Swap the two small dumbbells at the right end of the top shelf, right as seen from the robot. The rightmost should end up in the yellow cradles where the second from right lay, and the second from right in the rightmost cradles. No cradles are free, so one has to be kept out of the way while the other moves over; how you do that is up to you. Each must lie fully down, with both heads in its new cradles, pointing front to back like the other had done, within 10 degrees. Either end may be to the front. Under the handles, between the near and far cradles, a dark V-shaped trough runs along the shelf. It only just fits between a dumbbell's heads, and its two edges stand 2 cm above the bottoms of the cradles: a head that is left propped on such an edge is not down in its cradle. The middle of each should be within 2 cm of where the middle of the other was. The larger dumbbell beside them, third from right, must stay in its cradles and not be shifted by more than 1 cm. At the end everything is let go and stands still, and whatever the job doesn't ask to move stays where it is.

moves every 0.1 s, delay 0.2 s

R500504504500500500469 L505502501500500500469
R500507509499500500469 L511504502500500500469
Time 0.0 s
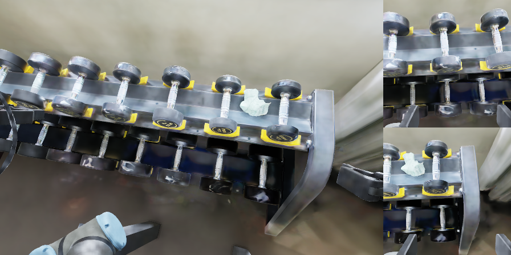C568 R565598262510589544597501476088 L388598303511589544597500477088

R500518521498500500469 L526511505499500500470
R500525529497500501484 L537516508499500500486
R500537542495500501500 L554523511498500500500
R500543549494500502500 L562526513497499501500
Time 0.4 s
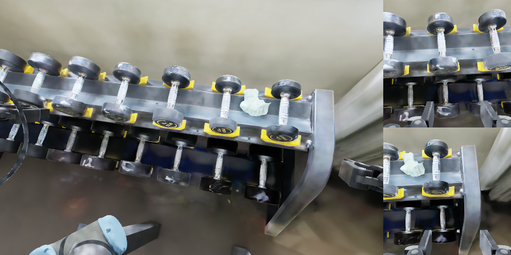C568 R565602266510590543597500476057 L393600304511589544597500477057

R500549556492499502500 L569529513496499501500
R500548556492499502500 L569529514496499501500
R500548557491499502500 L570529513497499501500
R500548556491500502500 L570529514496499501500
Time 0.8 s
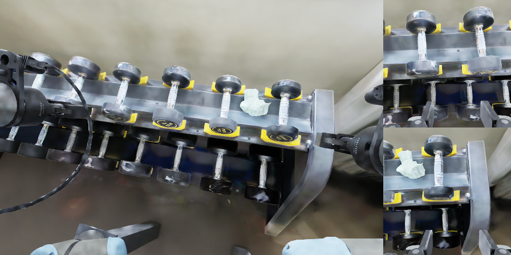C568 R565615281508592537597501476056 L412608308510591541597500478057

R500548556492500502500 L571528514496499501500
R500547555492500501500 L570528515496499501500
R500541548494499501500 L570528514496499501500
R500535541495499501500 L570528514496499501500
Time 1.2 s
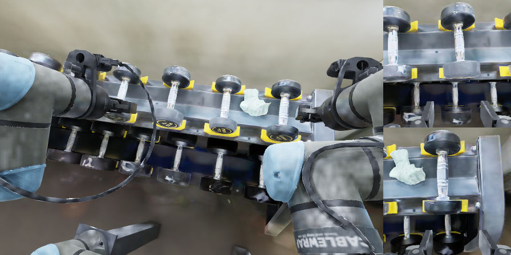C568 R565634304506597526597500477056 L441620313508593536598500479057

R500523527 L571528514496499501500
R501515519 L571528514496499501500
R501506508 L570529514496499501500
R501503505 L570529515497499501500
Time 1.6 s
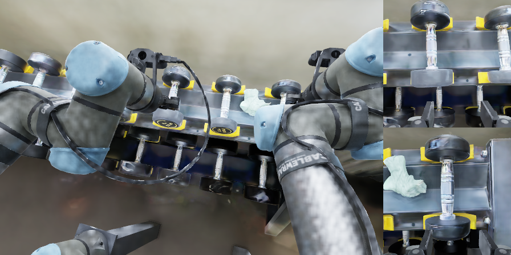C568 R564646317505598520598500478056 L466630318506595532598500480057

L569529514497499501500
L569528514
L560525512497500500500
L552522510
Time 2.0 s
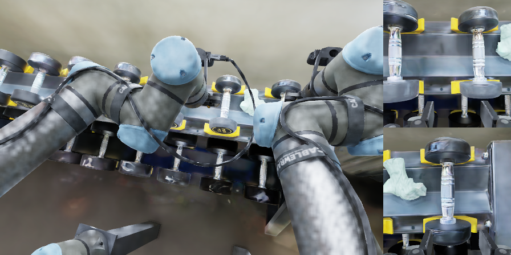C568 R565647319505598520598500478056 L491640324505596528598500481057

L535514507
L524510504
L510505502
L504503501
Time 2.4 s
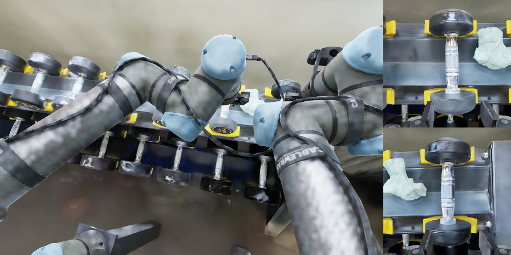C568 R565647319505598520598500478056 L508647327505596526598500481057

hold
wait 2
R500506502 L500505504
R500511505 L501511507
R500527513 L501527516
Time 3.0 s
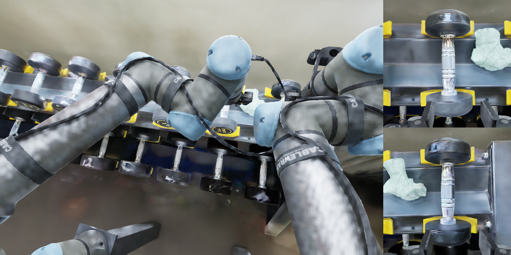C568 R565647319505598520598500478056 L510648327505596526598500481057

R500539519 L501539522
R500555526 L501553530499499501500
R501560528 L502559532
R501562524 L502560529
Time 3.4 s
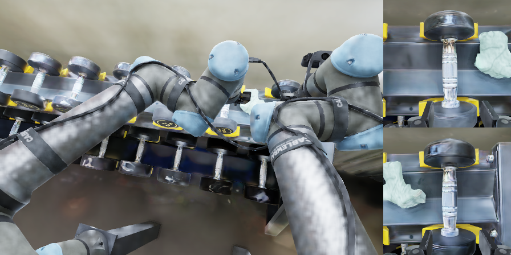C568 R565657324505598521598500478056 L510658333505596526598500481057

R502559519 L502557524
R502547512 L502547516
R502539508 L502540511
R501526504 L501527506
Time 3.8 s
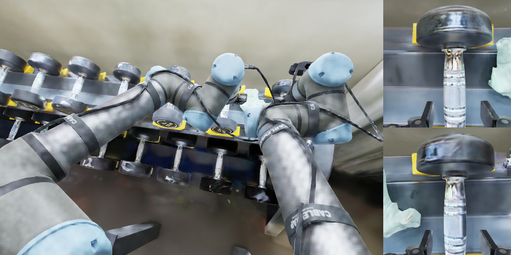C568 R565678333505598521598500478056 L511678343504597526598501482057

R501521503 L501521505
R501511500 L500511502
R500506499 L500505501
R500502498
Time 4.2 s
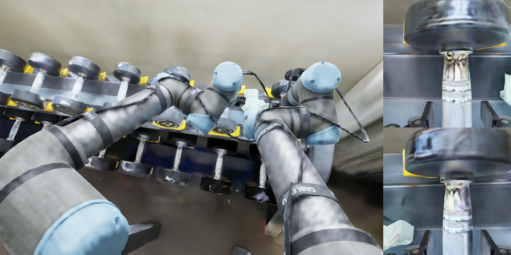C568 R566687335505598521598500478056 L511688346504597525598501482057

R500501499
hold
R500500500500501500460 L500499501500500499460
R500499500500501500460 L499499501500500499460
R501498501500501500460 L499498502500500500460
